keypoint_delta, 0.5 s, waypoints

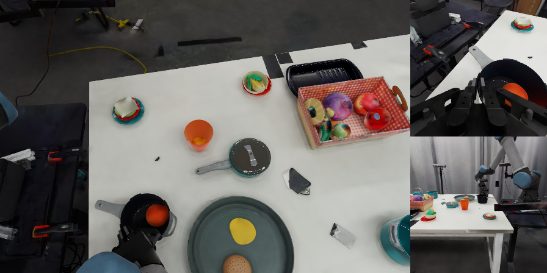R -178 625 69, -49 65 58, 76 1 64, 6. Camera 708, 0 89 45, 100 0 0

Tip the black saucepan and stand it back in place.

R497466540509524471500529463
